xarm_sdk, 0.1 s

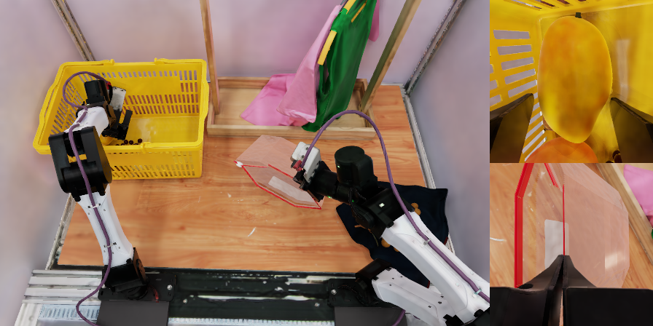R 233 -108 218, 53 71 -47, 85 -48 24, 1. L 490 496 42, 49 31 -81, -5 -92 -38, 83. Camera -167 0 971, 51 3 -86, 3 -100 -1
right.set_servo_cartesian([232.9, -108.5, 217.5, 153.0, -58.3, 84.1])
right.set_gripper_position(13)
left.set_servo_cartesian([489.9, 496.0, 41.9, -154.9, -25.9, -14.7])
left.set_gripper_position(792)

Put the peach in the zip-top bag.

right.set_servo_cartesian([232.9, -108.5, 217.6, 152.9, -58.3, 84.1])
right.set_gripper_position(0)
left.set_servo_cartesian([489.9, 495.9, 41.9, -154.9, -26.0, -14.6])
left.set_gripper_position(759)
